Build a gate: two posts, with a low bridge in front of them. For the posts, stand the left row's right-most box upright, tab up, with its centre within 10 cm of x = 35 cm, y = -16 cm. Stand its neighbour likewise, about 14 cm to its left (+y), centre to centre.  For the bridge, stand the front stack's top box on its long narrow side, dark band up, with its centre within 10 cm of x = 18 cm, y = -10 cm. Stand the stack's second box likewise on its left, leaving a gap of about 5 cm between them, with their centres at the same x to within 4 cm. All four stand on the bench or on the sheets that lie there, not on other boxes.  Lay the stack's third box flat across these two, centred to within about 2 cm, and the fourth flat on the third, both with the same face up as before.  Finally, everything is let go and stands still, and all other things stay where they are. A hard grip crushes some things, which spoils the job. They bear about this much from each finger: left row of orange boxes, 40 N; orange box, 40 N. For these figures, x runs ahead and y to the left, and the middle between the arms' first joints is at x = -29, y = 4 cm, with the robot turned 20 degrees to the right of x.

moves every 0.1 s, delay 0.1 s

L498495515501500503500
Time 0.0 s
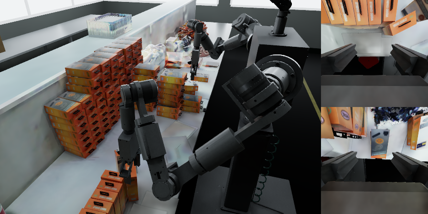C531 R554673628497600499529502596075e596638661 L471673406499600503528497596075e501642367

L497491529501499505500
L495485547501500508500e484488523
L493481560502500511500e480483530
L492479565503500512500
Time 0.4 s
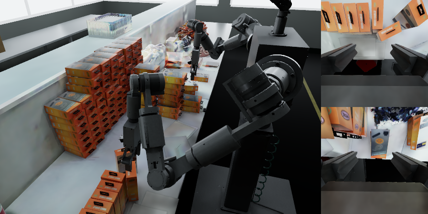C531 R554673628497600499529502596075e596638661 L469667424488599505528499596075e496639378

L492478567503500512500
L492478565502501511500e486480545
L492479561502500511500e487478540
L494485544502500508500
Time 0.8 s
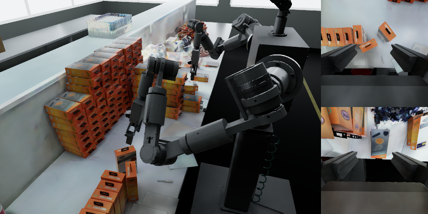C531 R554673628497600499529502596075e596638661 L466659452471595508528500596075e490632395

L496491529501500505500
L497495514
L499498504
hold
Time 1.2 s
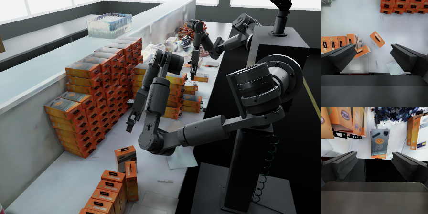C531 R554673628497600499529502596075e596638661 L466656460467594510529500596075e489629403

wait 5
L497510502500495502500
L493520505500489505500
L489531508499482508495
L486540511499477510495
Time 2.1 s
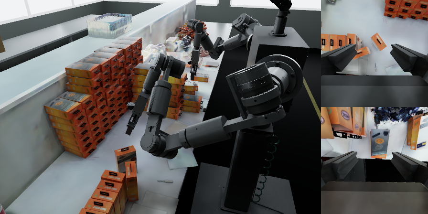C531 R554673628497600499529502596075e596638661 L463661461461592505515501599075e492632404

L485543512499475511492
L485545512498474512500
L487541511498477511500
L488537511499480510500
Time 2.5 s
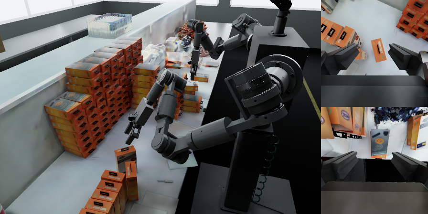C531 R554673628497600499529502596075e596638661 L455682466447583483472502596067e501639413

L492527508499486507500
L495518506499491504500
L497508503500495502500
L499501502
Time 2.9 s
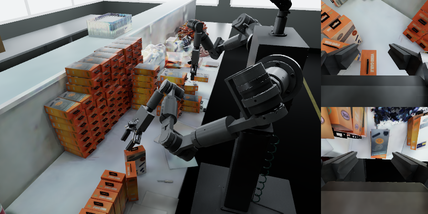C531 R554673628497600499529502596075e596638661 L453691468445579474458501591067e506641420

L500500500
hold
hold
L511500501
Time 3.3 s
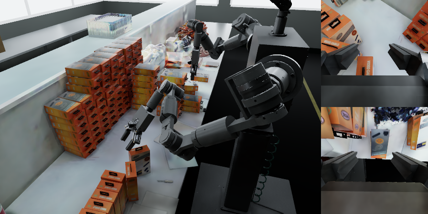C531 R554673628497600499529502596075e596638661 L453691469445579473457500590067e507641421

L522500502
L532500502500501500500
L537500502500502500500
L531501501
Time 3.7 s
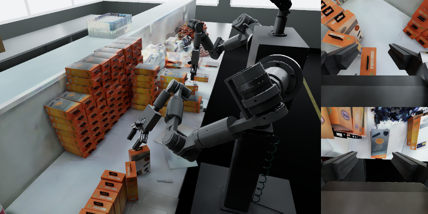C531 R554673628497600499529502596075e596638661 L465690470444579475458500591067e510644422

L520501500
L510500501e499499502
L503500501e496497501
hold
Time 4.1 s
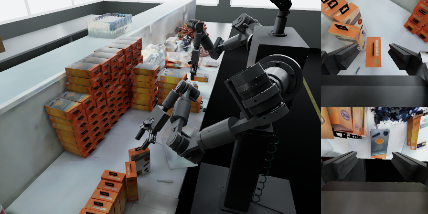C531 R554673628497600499529502596075e596638661 L471691470444579475459500591067e513646422

hold
hold
L498511498500500500495
L495523496500500500495
L497527497
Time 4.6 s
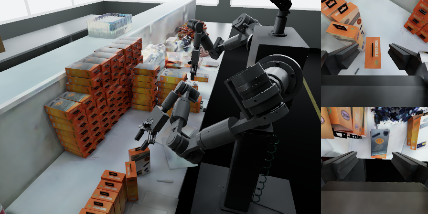C531 R554673628497600499529502596075e596638661 L469695470444579475459500591062e513646421

L499527498
L500524499
L500521499
L500511500500500500495e498499499
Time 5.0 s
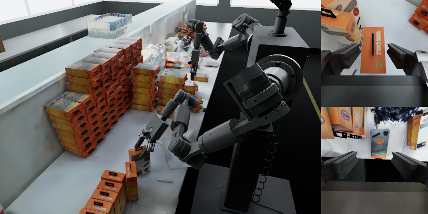C531 R554673628497600499529502596075e596638661 L469705469444579475459500591062e514649419

L500503500500500500495e496497501
L500500500499500499492
L500500500500500500492
L500500500500500500492
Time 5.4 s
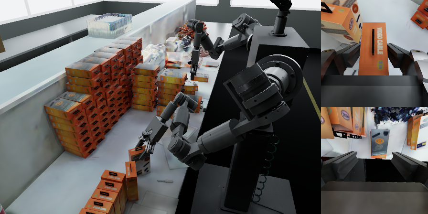C531 R554673628497600499529502596075e596638661 L469706469444579474458500591054e514648418

L500500500500500500492
L500500500500500500492
L500500500500500500492
L500500500500500500492
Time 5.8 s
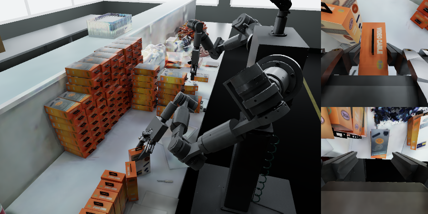C531 R554673628497600499529502596075e596638661 L469706469444579475459500591043e514649418

L500500500500500500492
L500500500500500500492
L500500500500500500492
L500500500500500500495
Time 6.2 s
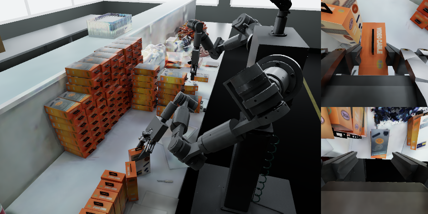C531 R554673628497600499529502596075e596638661 L469705469444579475459500591039e514648418

L500500500500500500495
L500492500500500500506
L500483501
L500483500
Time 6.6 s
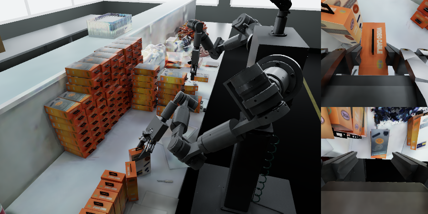C531 R554673628497600499529502596075e596638661 L469704469444579474458500591039e514648418

L500485500
L500493500
L499498501
hold
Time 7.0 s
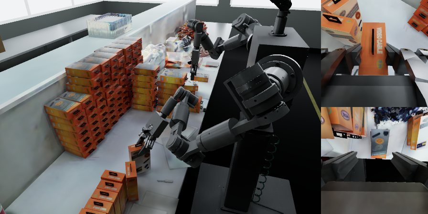C531 R554673628497600499529502596075e596638661 L469699469444579474458500591039e512647419

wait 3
L496500508500507500500
L491500517500513500500
L486499526500521500500
L482499533500528500500
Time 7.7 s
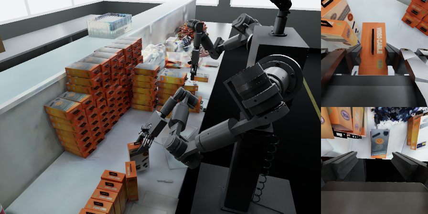C531 R554673628497600499529502596075e596638661 L467699474441579483472501596039e510646417

L481499534500530500500
L481499534501530500500
L481499534501530500500
L481499532500531501500
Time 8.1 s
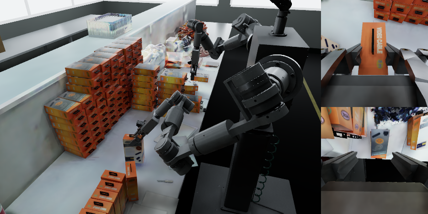C531 R554673628497600499529502596075e596638661 L459699489440579511518500598039e501641407

L482499533501531500500
L483499533501530500500
L482498532501530500500
L483499533501530499500
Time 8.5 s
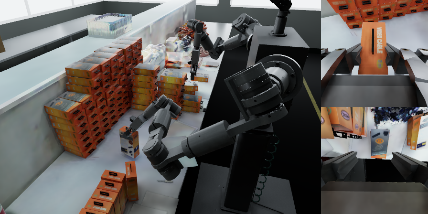C531 R554673628497600499529502596075e596638661 L452699504452579538562501578039e492632397

L481498533501530500500
L481496535501530500500
L483498533500528499500
L484498530501524498500e493476532
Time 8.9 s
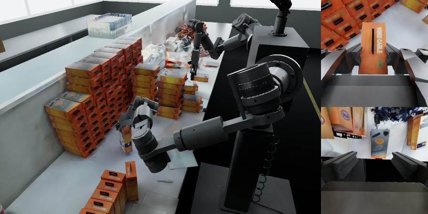C531 R554673628497600499529502596075e596638661 L444700518474579555591502540039e484621397

L490495521502514498500e499490524
L494500516501509498500
L493504516500511500500
L497508512501506499500
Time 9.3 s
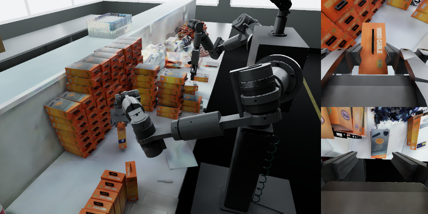C531 R554673628497600499529502596075e596638661 L439700526489579560599501517039e483615407

L499513505
L501513502
L501511501
L500506500
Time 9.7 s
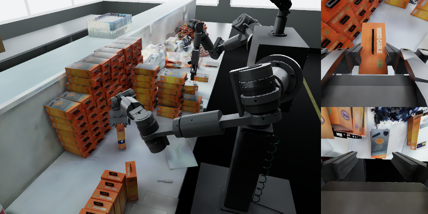C531 R554673628497600499529502596075e596638661 L439705528491579561599500514039e485617413

hold
hold
hold
L500499500500501500529
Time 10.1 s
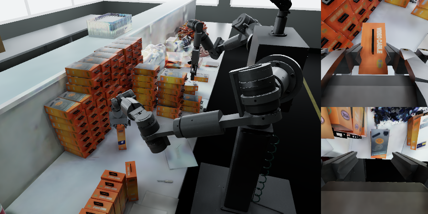C531 R554673628497600499529502596075e596638661 L439705529491579561599500514039e486617413

L500499499500501500529
L500500499500500499521
L500500500500500500505
hold
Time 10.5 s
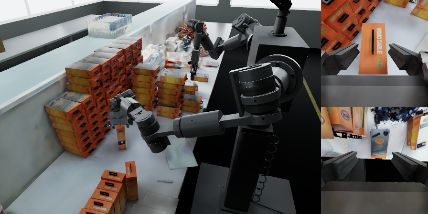C531 R554673628497600499529502596075e596638661 L439705528492579561599500514067e486617413

hold
hold
hold
hold
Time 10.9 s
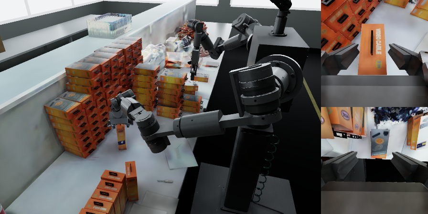C531 R554673628497600499529502596075e596638661 L439705529492579561599500513067e485616412

hold
L501485497
L501471495
L500466489499500500500
L501465483
L505476471496500500500
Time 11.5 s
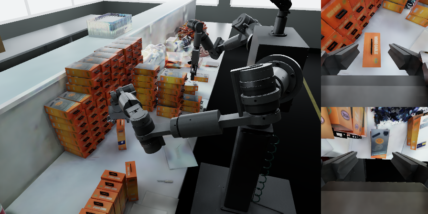C531 R554673628497600499529502596075e596638661 L440691525493579561599499514067e481611404

L508488460493500500500
L512496448491500499500
L515501438490499499500e497498457
L515502433490499499500e500500455
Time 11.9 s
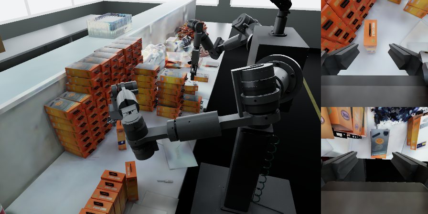C531 R554673628497600499529502596075e596638661 L445688507493585552599499514067e478606392

L517503433489499499500
L516503435489498498500
L516502433489499498500
L517502434489499499500
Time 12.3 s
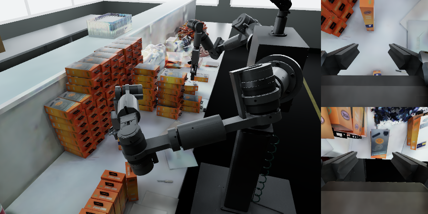C531 R554673628497600499529502596075e596638661 L452689479495592538599499516067e478604374

L517502435489499499500e508499464
L516502439490499498500e509501467
L514503442491499498500
L510502459494499499500
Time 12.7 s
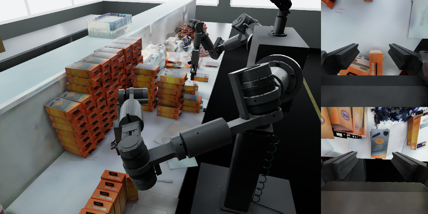C531 R554673628497600499529502596075e596638661 L460690452496597523599500517067e481602360

L506501473496499500500
L504500487
L501500496
hold
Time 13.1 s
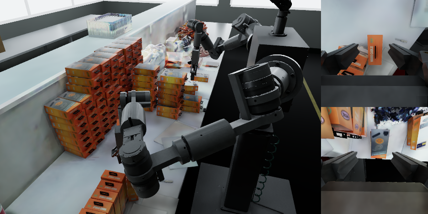C531 R554673628497600499529502596075e596638661 L462690442497598517598500518067e483601354

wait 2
L501512503500499500495
L501524505500499500495
L502529503500499499495
L501528501
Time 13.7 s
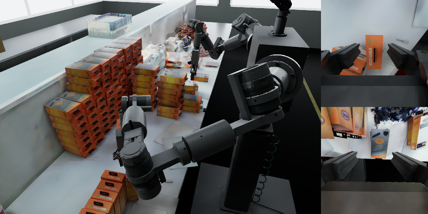C531 R554673628497600499529502596075e596638661 L462698443497598517598500519062e483604355

L501525500
L501521500
L500512500500500500495
L500503500500500500495
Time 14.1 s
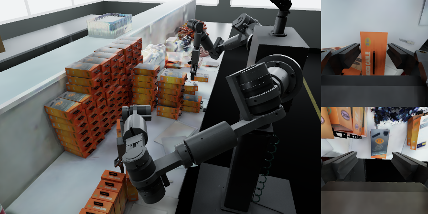C531 R554673628497600499529502596075e596638661 L463706443497598517598499520061e484607356

L500500500500501500492
L500500500500501500492
L500500500500500500492
L500500500500500500492
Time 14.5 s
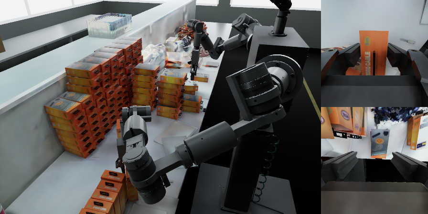C531 R554673628497600499529502596075e596638661 L463707443497598517598499519050e484608356

L500500500500500500492
L500500500500500500492
L500500500500500500492
L500500500500500500492
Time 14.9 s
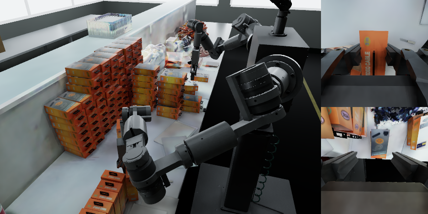C531 R554673628497600499529502596075e596638661 L462706443497598517598499519040e484608356

L500500500500500500492
L500500500500500500492
L500500500500500500495
L500500500500500500495
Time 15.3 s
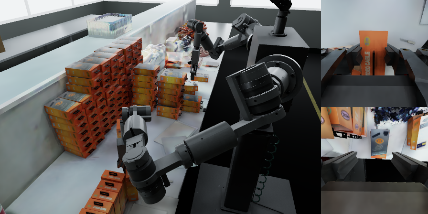C531 R554673628497600499529502596075e596638661 L462706443497598517598499519038e484607356

L500492500500500500506
L500483500
L500483500
L499486500e500500499
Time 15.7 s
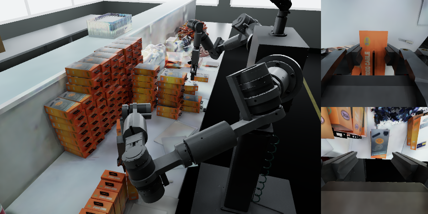C531 R554673628497600499529502596075e596638661 L463703443497598517598499519038e484606356

L500492500e501502500
hold
hold
hold
